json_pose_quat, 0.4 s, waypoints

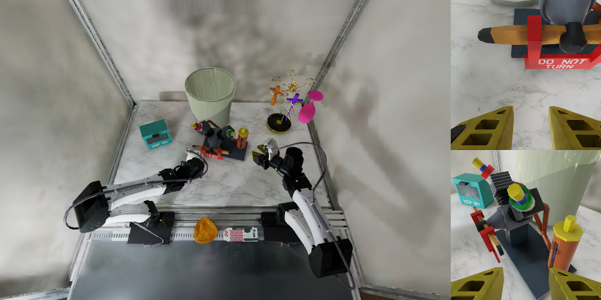R 260 -168 225, 69 67 -26, 70 -72 0, 33. L 246 102 132, 77 -18 -61, -21 -98 2, 26. Camera -172 -11 952, 51 -2 -86, 0 -100 2
{"right": {"position": [0.260, -0.168, 0.225], "rotation": [0.227, -0.736, -0.301, -0.563], "gripper": 0.033}, "left": {"position": [0.246, 0.102, 0.132], "rotation": [0.059, 0.892, -0.091, 0.438], "gripper": 0.026}}

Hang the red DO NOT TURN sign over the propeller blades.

{"right": {"rotation": [0.228, -0.734, -0.300, -0.565], "gripper": 0.034}, "left": {"position": [0.247, 0.099, 0.138], "rotation": [0.065, 0.890, -0.090, 0.442], "gripper": 0.027}}
